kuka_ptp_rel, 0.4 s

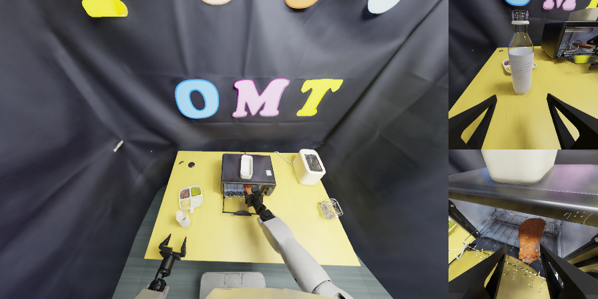R joints 1 -13 25 69 -15 5 -3, 574 -101 113, 89 26 -37, 28 -96 -2, 59. L joints -30 26 -14 -74 23 -38 2, 321 322 77, 96 -17 -21, -17 -99 0, 89. Torso joints -30. Base. Camera 161 59 995, 66 0 -75, 0 -100 0

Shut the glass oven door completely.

R: PTP_REL {A1 7.81, A2 -1.34, A3 -0.77, A4 7.37, A5 0.61, A6 -1.37, A7 -4.71}
R: GRIP(15.8)
L: GRIP(90.0)
